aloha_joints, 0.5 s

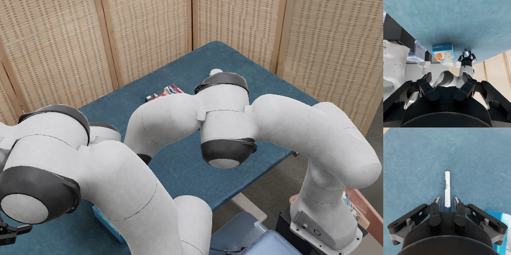R joints 69 54 -30 -85 0 126 65, 537 175 23, 21 -38 -90, -88 -47 0, 38. L joints 39 25 13 -108 -38 74 -69, 379 470 207, -3 -91 -42, 100 -3 0, 85. Camera -332 454 1088, 57 -41 -71, -59 -80 -1
[0.677, 0.441, 0.228, -1.887, -0.661, 1.288, -1.212, 1.00, 1.205, 0.951, -0.529, -1.479, 0.007, 2.195, 1.129, 0.45]

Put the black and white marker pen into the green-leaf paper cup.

[0.677, 0.441, 0.228, -1.887, -0.661, 1.288, -1.212, 1.00, 1.204, 0.948, -0.529, -1.480, 0.013, 2.195, 1.125, 0.00]
